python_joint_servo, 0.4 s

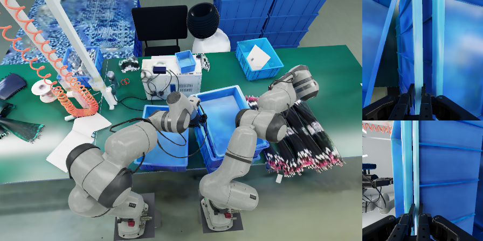R joints -21 49 -42 -71 54 46 -68, 447 -507 366, -16 90 -42, 6 -41 -91, 10. L joints -15 -4 -29 -133 -31 145 -32, 388 -184 360, 7 -42 -90, 15 -89 43, 16. Camera -121 -45 1347, 49 -2 -87, -8 -100 -1
right.servo_j([-0.362, 0.857, -0.740, -1.243, 0.935, 0.795, -1.193])
right.gripper.move(0.010)
left.servo_j([-0.270, -0.066, -0.501, -2.314, -0.534, 2.537, -0.561])
left.gripper.move(0.016)

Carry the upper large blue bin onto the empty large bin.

right.servo_j([-0.195, 0.668, -0.779, -1.564, 0.910, 0.940, -1.184])
right.gripper.move(0.000)
left.servo_j([-0.232, -0.148, -0.414, -2.374, -0.618, 2.447, -0.345])
left.gripper.move(0.000)
